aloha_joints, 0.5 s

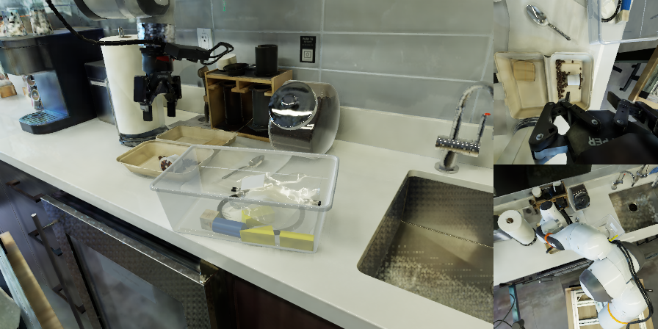R joints 24 23 6 -114 -2 125 -81, 474 281 152, -20 -8 -98, -91 -36 21, 88. Camera 78 -447 420, 61 65 -45, 71 -70 -6
[0.421, 0.405, 0.108, -1.988, -0.029, 2.185, -1.410, 1.00]

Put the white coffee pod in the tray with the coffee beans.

done
